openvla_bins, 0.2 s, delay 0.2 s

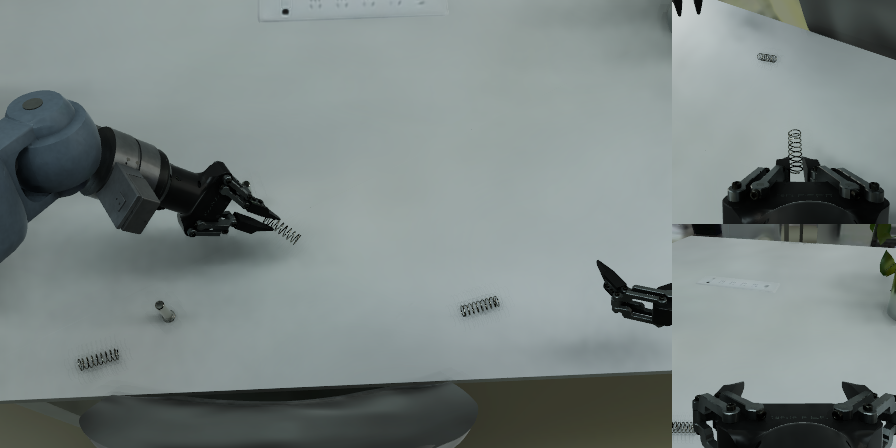R 357 30 889, -25 -52 82, 95 -28 12, 103. L -82 -3 939, 67 25 69, -57 78 27, 15. Camera 968, 0 -37 -93

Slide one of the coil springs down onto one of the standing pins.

128 128 128 128 128 128 255 113 136 122 152 131 146 0
